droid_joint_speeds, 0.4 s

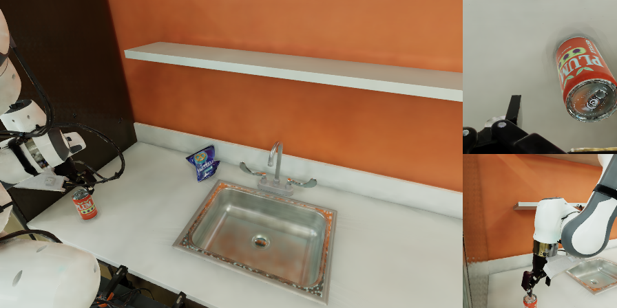R joints 16 -2 29 -153 -17 162 40, 328 329 141, 20 7 -98, -32 95 0, 88. Camera -71 -377 731, 76 32 -56, 39 -92 0

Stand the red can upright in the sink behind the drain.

[0.02, 0.08, 0.01, 0.08, -0.22, -0.02, 0.20, 0.00]
